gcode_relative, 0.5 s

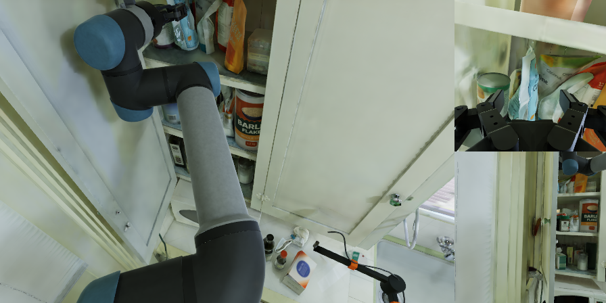R 798 -117 1106, 80 -58 -14, -56 -81 17, 72. Camera 119 20 1332, 61 -27 -75, -41 -91 0

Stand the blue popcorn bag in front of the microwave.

G91 G1 X59.5 Y-42.3 Z-1.6 A-0.1 B-0.1 C-3.9 S72.4
